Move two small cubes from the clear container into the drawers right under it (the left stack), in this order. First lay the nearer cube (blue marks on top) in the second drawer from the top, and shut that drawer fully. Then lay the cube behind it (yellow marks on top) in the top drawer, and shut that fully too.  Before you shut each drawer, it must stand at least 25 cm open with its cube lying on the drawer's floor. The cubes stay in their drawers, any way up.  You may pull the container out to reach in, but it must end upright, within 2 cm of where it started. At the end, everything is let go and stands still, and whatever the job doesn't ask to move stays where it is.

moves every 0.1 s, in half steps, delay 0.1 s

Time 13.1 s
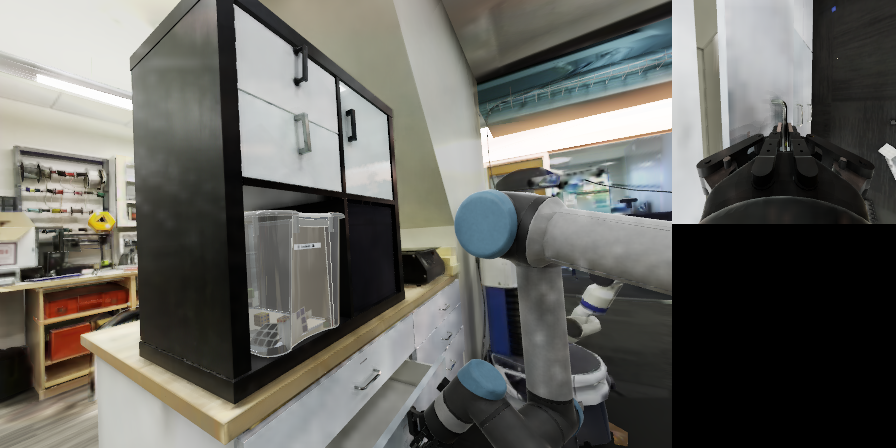C498 R545634427464580549565559451008

R541500466493500492493
R537500469493500492493
R537500469493498492493
R537500469495498491493
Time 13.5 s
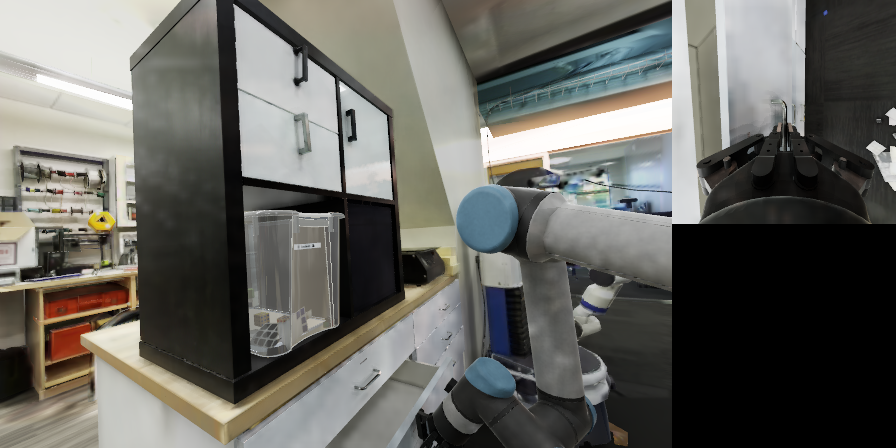C498 R550634423467582546567555450008

R540500468495498491493
R540500468495500491493
R540500468493500492493
R539500470493500492493
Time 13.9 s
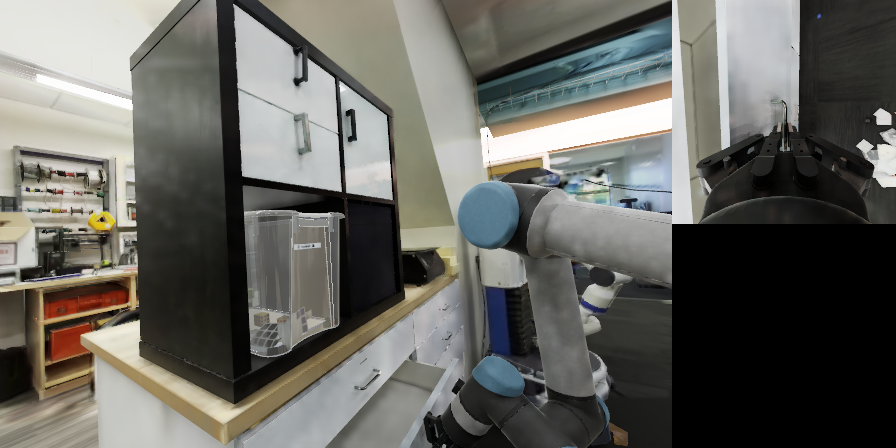C498 R555634420470584545569552449008

R540500468493500492493
R540500468493500492493
R540500468493500492493
R540500468493500492493
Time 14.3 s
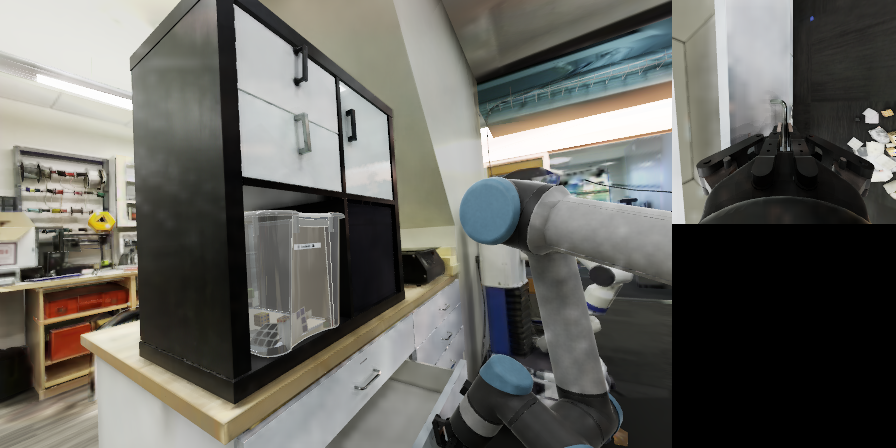C498 R559635416472586543570549448008

R540500468493500492493
R540500468494500490493
R543500467494500490493
R540500468495500491493
